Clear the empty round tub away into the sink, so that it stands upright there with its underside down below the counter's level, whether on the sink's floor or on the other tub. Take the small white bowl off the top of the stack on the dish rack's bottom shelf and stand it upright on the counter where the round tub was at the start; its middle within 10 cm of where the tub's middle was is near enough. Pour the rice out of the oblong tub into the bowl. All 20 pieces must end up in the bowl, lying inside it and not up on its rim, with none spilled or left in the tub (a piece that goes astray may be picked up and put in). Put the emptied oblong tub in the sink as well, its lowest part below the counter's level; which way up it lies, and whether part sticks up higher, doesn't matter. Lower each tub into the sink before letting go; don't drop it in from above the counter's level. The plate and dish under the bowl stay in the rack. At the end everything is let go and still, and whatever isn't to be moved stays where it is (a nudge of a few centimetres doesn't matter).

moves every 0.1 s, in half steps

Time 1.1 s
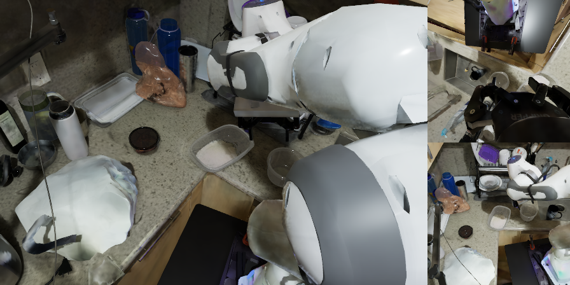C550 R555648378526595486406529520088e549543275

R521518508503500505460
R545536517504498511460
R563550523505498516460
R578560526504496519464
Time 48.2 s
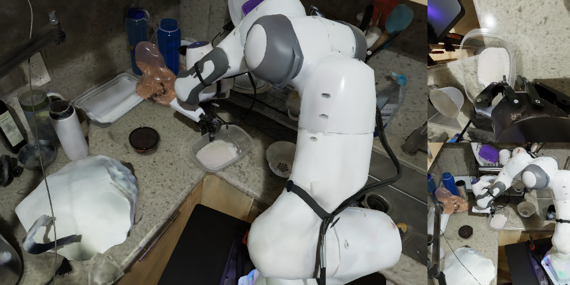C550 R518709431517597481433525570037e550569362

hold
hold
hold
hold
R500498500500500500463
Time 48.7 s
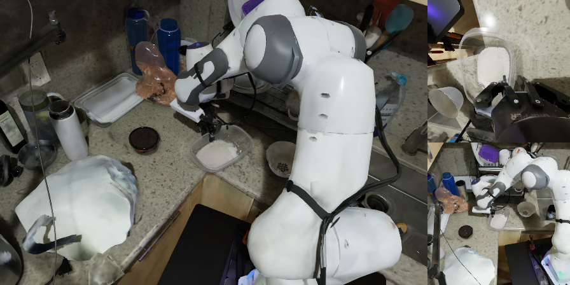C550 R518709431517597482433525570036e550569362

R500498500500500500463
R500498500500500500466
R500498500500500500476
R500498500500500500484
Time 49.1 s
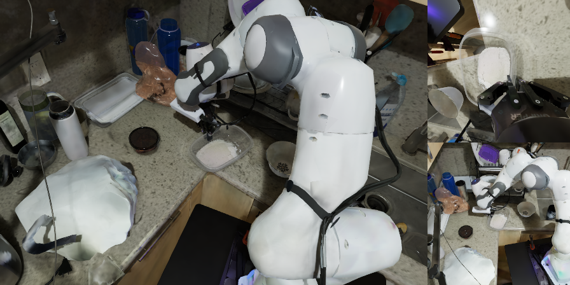C550 R518709431517597482433525570014e550569362

R500498500500500500486
R500498500500500500486
R500498500500500500486
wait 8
R500450500503492501490
R500402500503484501490
R501356497504474502490
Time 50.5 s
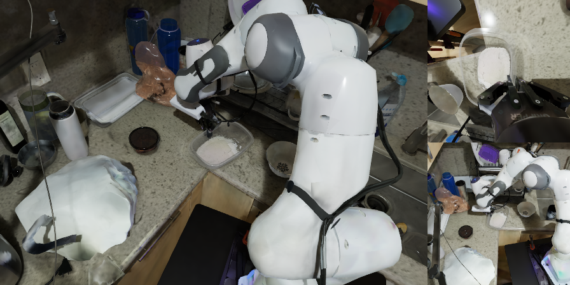C550 R517704433517597484430524567014e550566360

R506328487504470502490
R517352469505460504490
R529388455504454507490
R538436442504450507490
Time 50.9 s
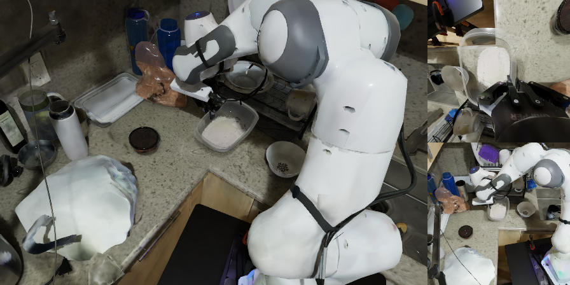C550 R518683433519598492418520553014e552555348

R541472440505448509490
R542490442508446509490
R542494445508444509490
R542492449510444508490
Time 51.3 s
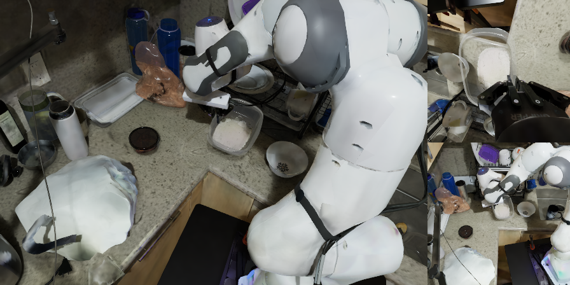C550 R523682427515599500406514530014e555549339

R541486452511442507490
R541484455513442506490
R541482455513444506490
R540482453513444506490
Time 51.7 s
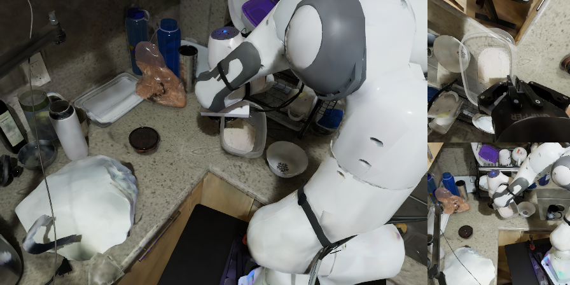C550 R528682423511599508401510507014e557545332

R540482453513444506490
R538482454512444509490
R539482456512446509490
R538480459514446508490
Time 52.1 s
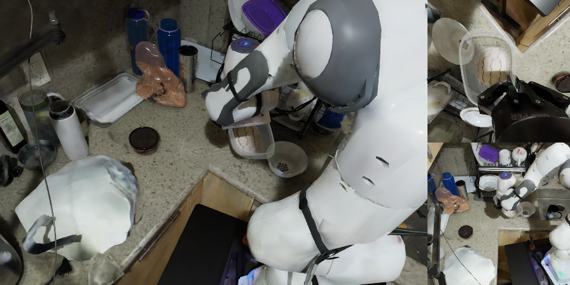C550 R534681416502599516403506476014e558541323

R539480460515446505490
R529482471511462503490
R531482474511464503490
R527482479511466503490
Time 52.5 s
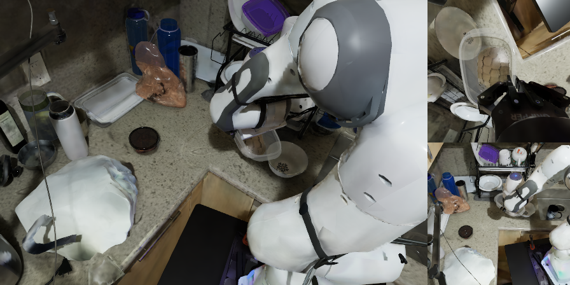C550 R537680412496598519410505458014e558540317

R524484481510466506490
R517484485509476504490
R512484488508480502490
R511484491508480502490
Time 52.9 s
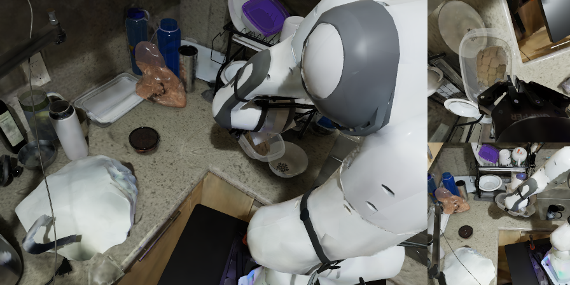C550 R540680409491597521417505444014e558539313

R511486491509478504490
R514486489509478504490
R514486489509478504490
R510486494507484503490
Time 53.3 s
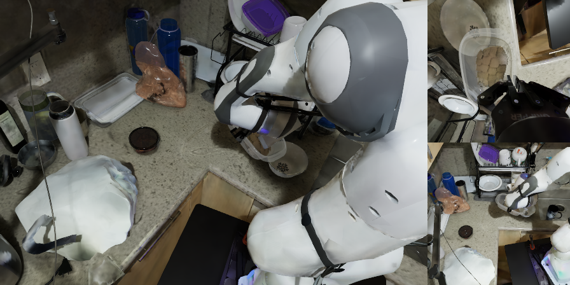C550 R542679407487597522423505436014e558539311

R506486499505492501490
R501486502505496501490
R499488503
R499488503
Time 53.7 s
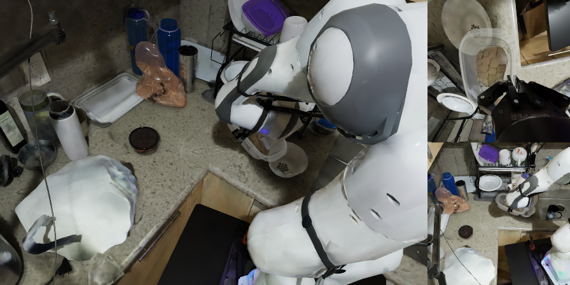C550 R542679406487596523425505434014e559539310

R502488503
R502490503
R501492502
hold
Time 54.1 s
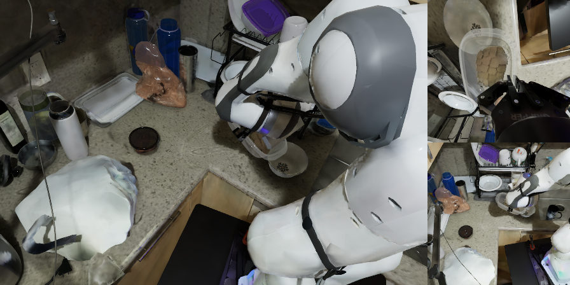C550 R543678407486596524425506434014e559538309

hold
hold
hold
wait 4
R503494501501500509490
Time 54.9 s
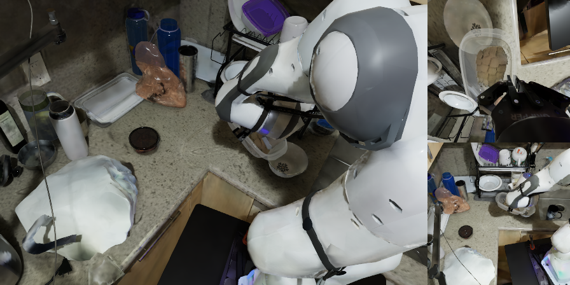C550 R543677407486596525425506434014e559538308

R506484499501500518490
R508476498504500526490
R507468496503498528490
R503462498505498532490
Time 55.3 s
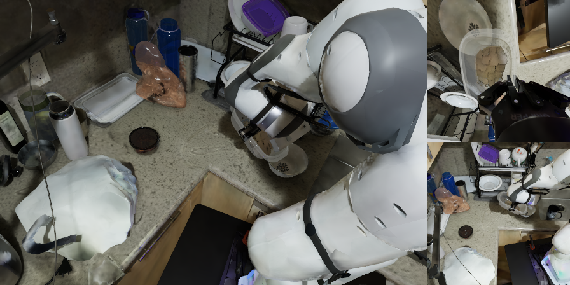C550 R545676406478594527424500435014e561538307

R502460499505496532490
R501460502506496534490
R504460502506496534490
R505462504506498534490
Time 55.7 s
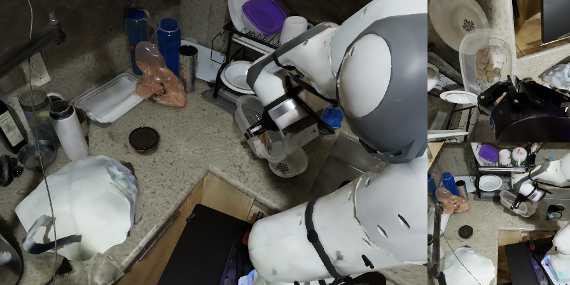C550 R547672405462588529425489435014e565538302

R508462505506498534490
R510464506506498534490
R515466505506498534490
R520468507508498533490
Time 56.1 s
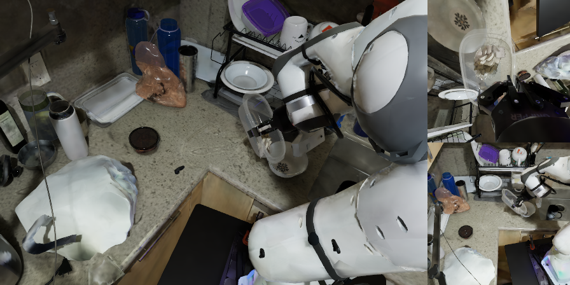C550 R548669404450581531427481434014e568538299

R525470506508498533490
R527472507508500533490
R529474506506500534490
R532478507505500532490
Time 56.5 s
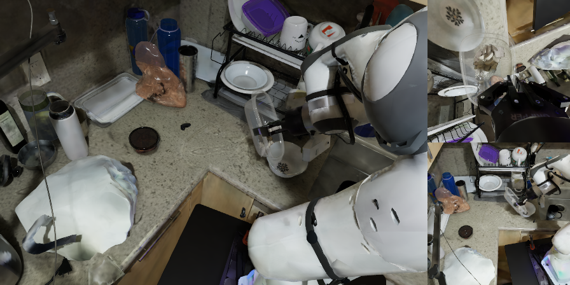C550 R552665403437569534432471433014e570538299

R536482506505500532490
R539488507504500530490
R541494506504498530490
R542498508504498530490
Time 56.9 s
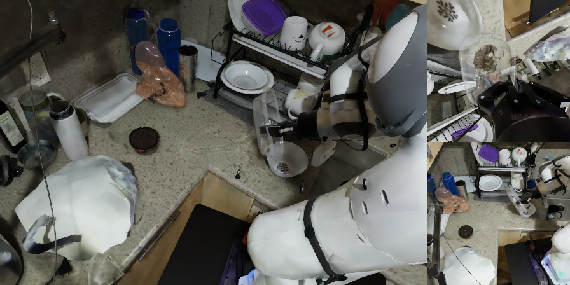C550 R555661402427557537437463432014e572539302

R544500507502498531490
R545502506502498531490
R547504505502498531490
R549506504502498531490
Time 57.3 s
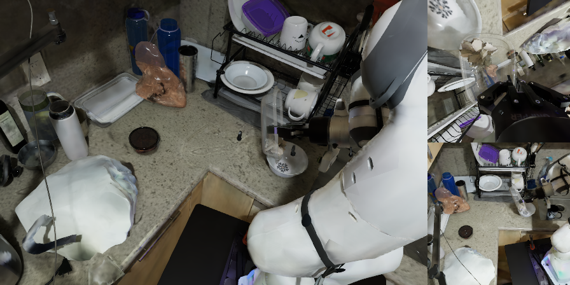C550 R560660402419544538443456430014e574540310

R549508504502498531490
R550508503501498532490
R549508501500498531490
R551508500500496531490
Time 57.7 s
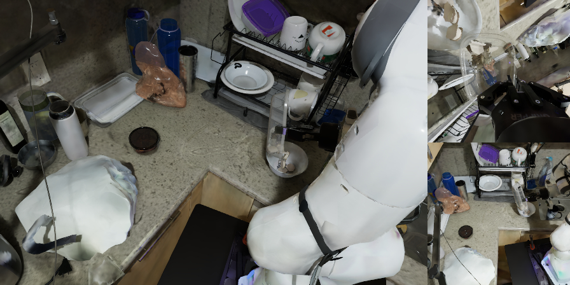C550 R566659401413530540450451429014e576542322

R550508498501496532490
R550508498501496532490
R551510495502496534490
R550510494500496535490
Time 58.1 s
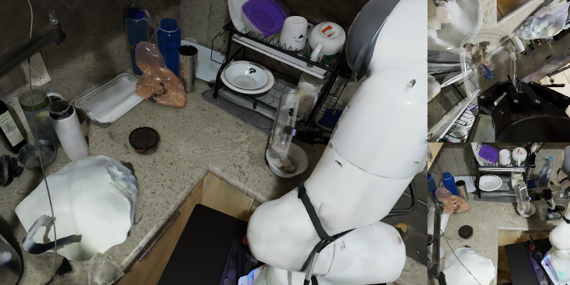C550 R572657401410516541457446427014e580548333

R550512494500496535490
R537514496499494526490
R533514497498494524490
R528512497498494524490
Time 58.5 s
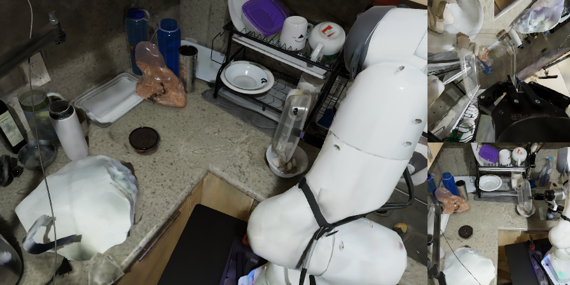C550 R577658400409505541463444426014e584554342

R526510496498494524490
R520510495498494520490
R520512495498494520490
R520510495498494520490
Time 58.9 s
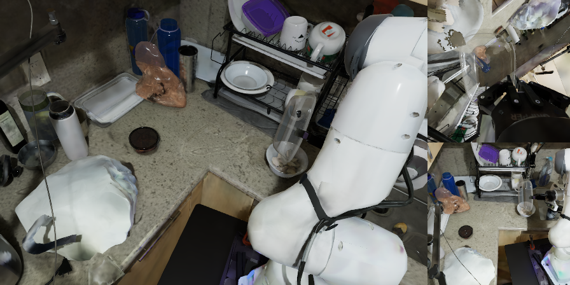C550 R580658400409498540468442425014e588558347

R522510494499496522490
R524510493497496523490
R519512493498496520490
R513512495498496515490
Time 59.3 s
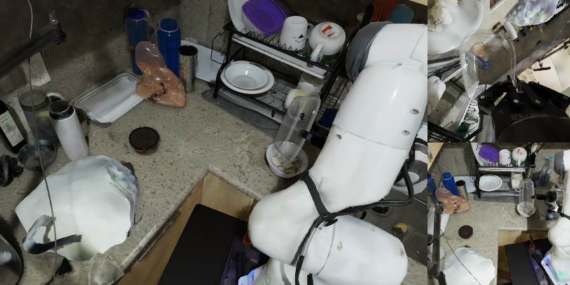C550 R582658400409493541471441425014e591562349

R509510495497494511490
R505508497496494509490
R504504495496494509490
R504504495496496509490
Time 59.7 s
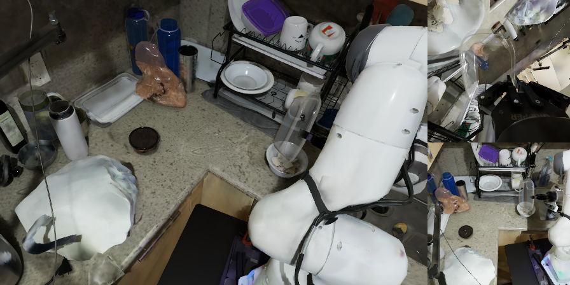C550 R582658400409491540472441424014e592564350

R503506493496496509490
R503506493495496508490
R503504493496496505490
R501500495
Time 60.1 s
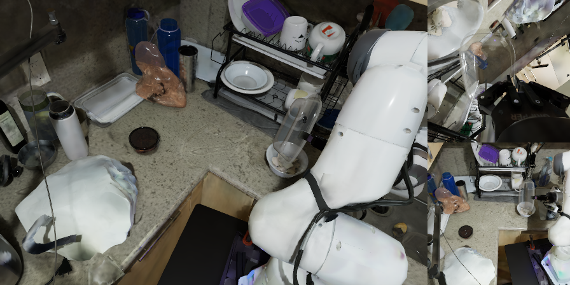C550 R583660399409488540475439424014e594566352

R500498496
R499496498
R497496499
R497496499
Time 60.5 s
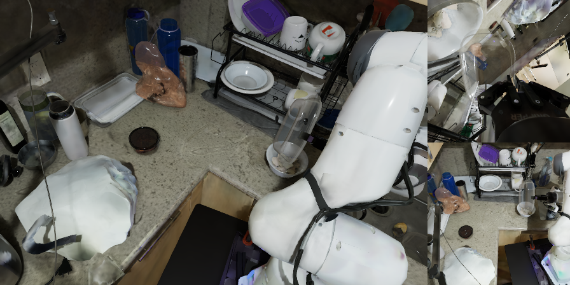C550 R583660399408488538476439425014e594566351

R497496499
R497496499
R497496499
R497496499
R497496499
R496484500496500481490
R491474501494500466490
R489464502492502451490
R487452501490504443490
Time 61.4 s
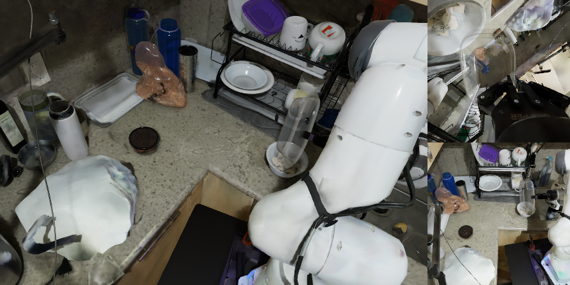C550 R583659399407499537471440425014e591561348

R491454493490504441490
R495462484493504441490
R509484469497502444490
R522506459498500445490
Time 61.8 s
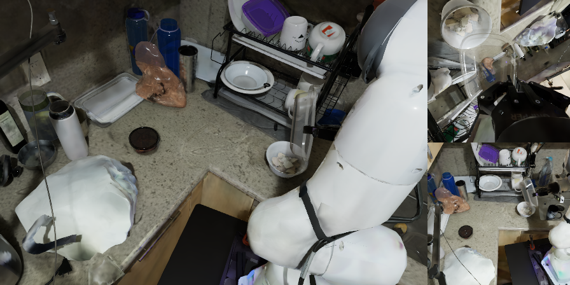C550 R585654398412532535453450427014e581545326

R537528448498498445490
R545542443501496446490
R550548440501496446490
R551550442501494446490
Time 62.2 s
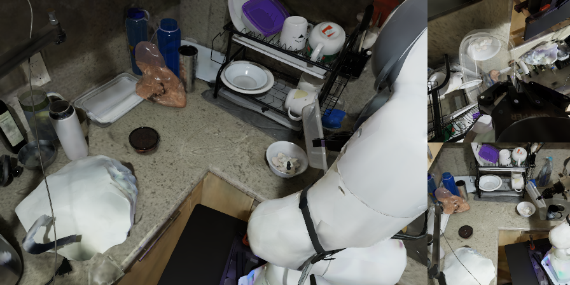C550 R593660390423556531443464426014e578540312

R551548442502492445490
R551546442503492447490
R551546442505492446490
R551546442505490446490
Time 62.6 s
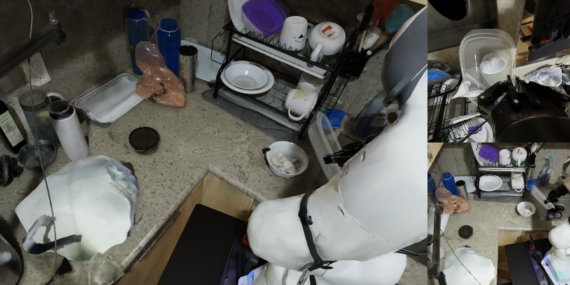C550 R602667382439574527439478424014e576539303

R550546440505490446490
R550546440505490446490
R552548439503490447490
R553548440503490447490
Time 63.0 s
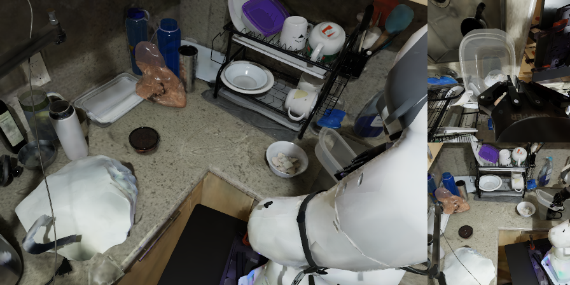C550 R613675373464590524440497420014e573539293

R561546450503490450490
R567546460504490451490
R559538470504490463490
R565536484500490469490
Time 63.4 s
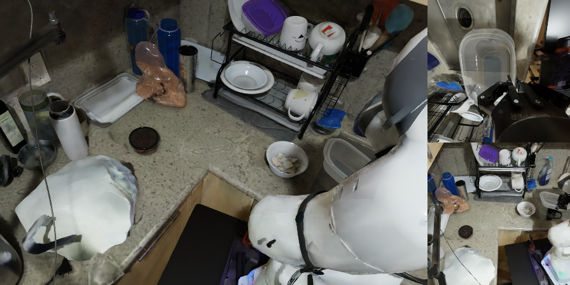C550 R621680368483595525443511419014e571539291

R577536496498490473490
R593542503496492474490
R579540504496494481490
R584540515495494484490
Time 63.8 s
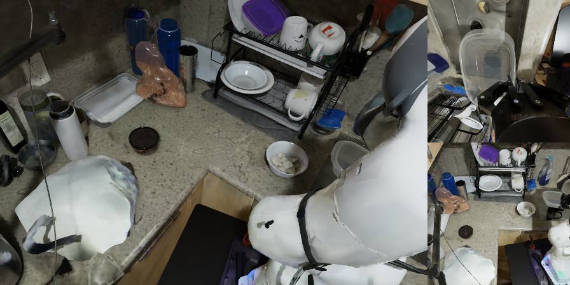C550 R632683369495596526448520417014e574539299

R590536526495494487490
R602534535495494487490
R589532528494496490490
R592534529493496488490
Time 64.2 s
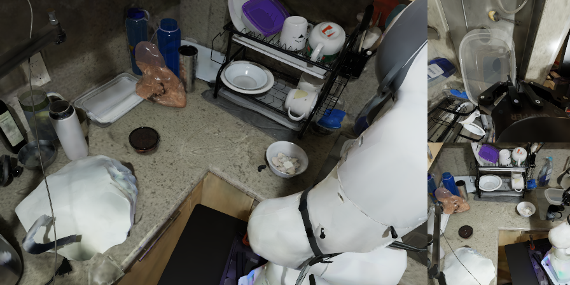C550 R643685373500597526450523417014e577540311

R593536531494496490490
R599534537494496490490
R582532532495496491490
R583534534493494492490
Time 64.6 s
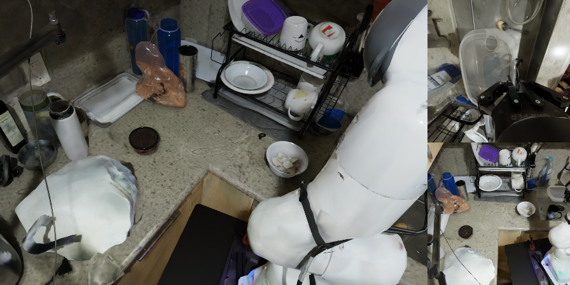C550 R654686378505597525451524416014e580544323

R586536535496494493490
R595536539496496493490
R581534531497496495490
R579546532497496495490e553550566
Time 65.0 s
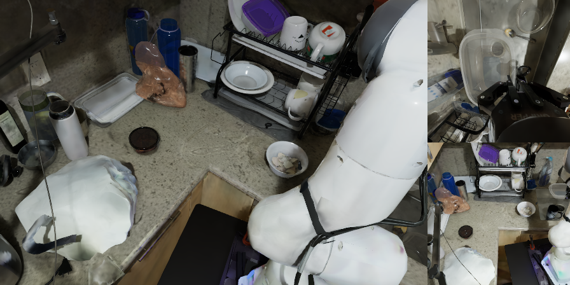C550 R664688382508597524453525416014e583547331

R579558535497496495490e561556564
R584568536498496492490
R574560526498496492490
R555580518497496495490
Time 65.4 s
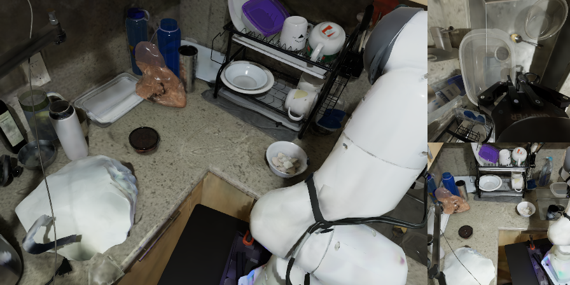C550 R675693387511596524455526415014e591554338

R539598514
R532614511498498497490e581572538
R527602507e578562521
R522606501
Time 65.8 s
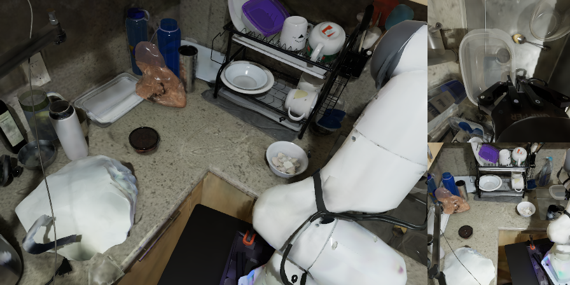C550 R678705390512596524455527415014e599561342

R517608497
R514614496
R511602498e575568504
R509608499e582574498
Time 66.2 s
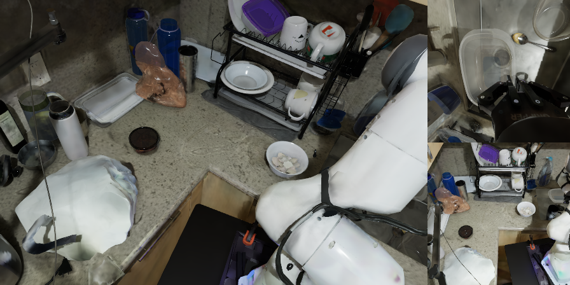C550 R679716389512596524456527414014e608568343

R506614499
R507618496
R504608495
R503602498e566580493
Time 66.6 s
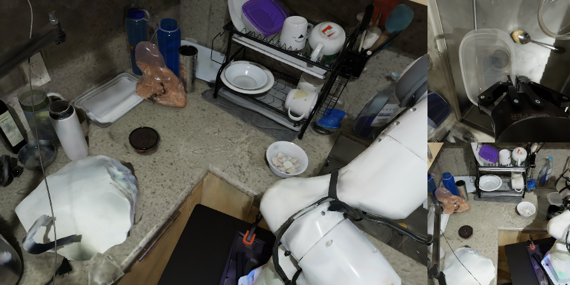C550 R679727389512596524455527415014e616575342

R502594499e559576490
R501586497
R499578494
R497570495
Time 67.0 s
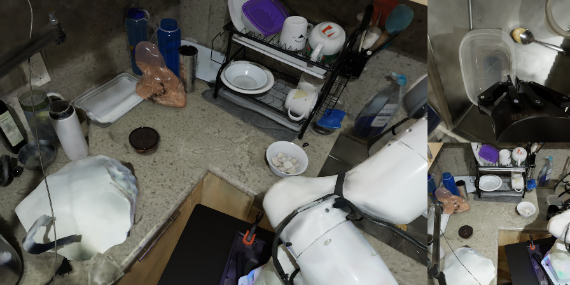C550 R680736389512596524456527414014e622583340

R496562498
R493556497e530546492
R492554495e529544490
R490554492
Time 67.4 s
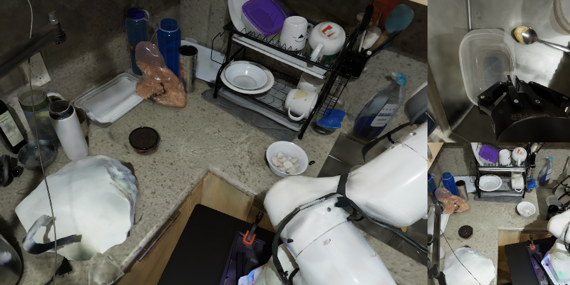C550 R681739390513596524457527414014e625586339

R490554487
R489550490
R490542494
R489538497
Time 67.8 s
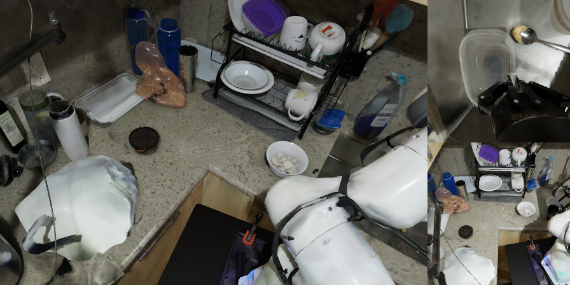C550 R681742390513596524456527414014e627588338

R488534496
R490532494
R489532493
R489534493
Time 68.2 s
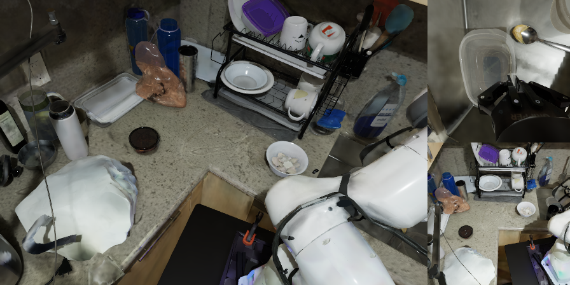C550 R680743390512596524456527414014e627589338

R490530492
R494524494
R499512498
hold
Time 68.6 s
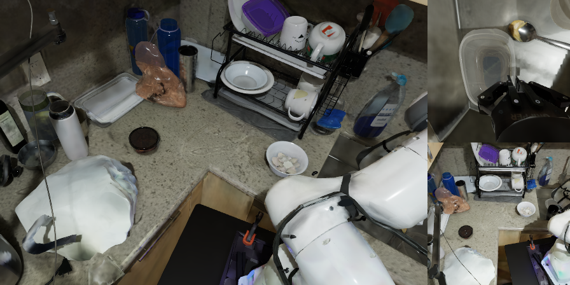C550 R679747389512597523456526414014e628592339

R502494503
R501492502
R497494499
R496496498
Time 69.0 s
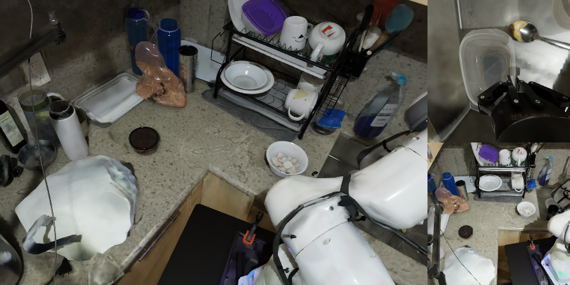C550 R680747389512596524456527414014e628592339

R496496498
R496496498
R496496498
R496496498
R496496498
R496496498500500500526
R496496498500500500526
R496496498500500500526
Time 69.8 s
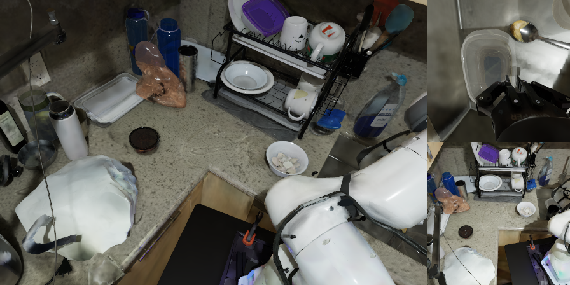C550 R680747389512596524456527414027e628592339

R498496497500500500517
R498498497500500500509
R498498497
hold
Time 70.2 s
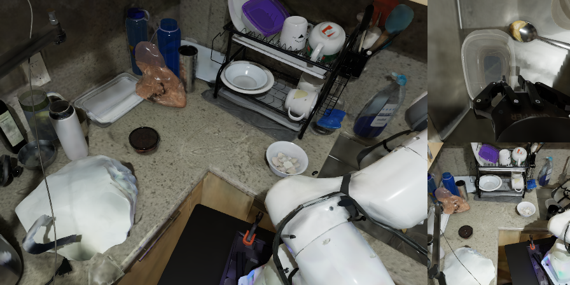C550 R679746389512596524456527414040e628591339

hold
hold
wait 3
R498458492
R493416484
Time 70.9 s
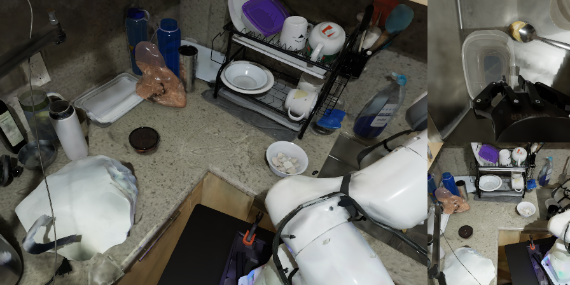C550 R680744389513596524456527414040e627589338

R491376485
R490350487
R485340490
R482338490e414368465
